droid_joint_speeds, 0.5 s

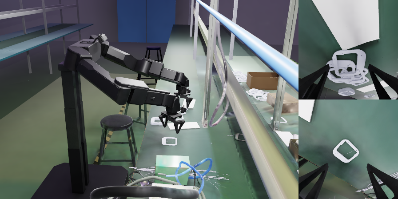R joints -70 36 89 -67 -75 13 73, 525 -243 85, 0 0 -100, 71 -70 0, 99. L joints 63 -14 -57 30 90 67 -62, 579 254 33, -4 -13 -99, 87 -50 3, 99. Camera 560 -1766 809, -10 93 -34, 99 10 0

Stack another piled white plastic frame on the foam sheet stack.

[0.00, 0.00, 0.00, 0.00, 0.00, 0.00, 0.00, 0.00, -0.01, -0.01, 0.01, 0.02, 0.00, 0.01, 0.01, 0.00]
